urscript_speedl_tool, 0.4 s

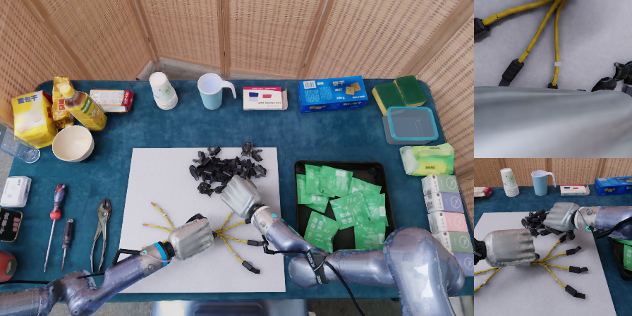R 12 810 191, -1 100 0, -83 -1 56, 27, tips -23 91 116, -38 118 138, -48 81 99, -53 75 77, -67 75 62. L -113 811 97, -5 97 26, 97 -2 23, 13, tips -2 92 115, 16 108 142, 21 86 90, 34 80 75, 51 84 68. Camera 840, 0 93 37, 100 0 0

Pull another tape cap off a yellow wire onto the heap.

speedl(in_tool([0.000, 0.000, 0.026, 0.00, 0.01, 0.00]), a=5) # right
rq_move(215) # right
set_thumb([0.000, 0.000, 0.000]) # right
set_index([0.000, -0.007, -0.002]) # right
set_middle([0.000, 0.000, 0.000]) # right
set_ring([0.000, 0.000, 0.000]) # right
set_little([0.000, 0.000, 0.000]) # right
speedl(in_tool([0.002, 0.000, 0.001, 0.00, 0.00, 0.00]), a=5) # left
rq_move(228) # left
set_thumb([0.000, 0.000, 0.000]) # left
set_index([0.000, 0.000, 0.000]) # left
set_middle([0.000, 0.000, 0.000]) # left
set_ring([0.000, 0.000, 0.000]) # left
set_little([0.000, 0.000, 0.000]) # left
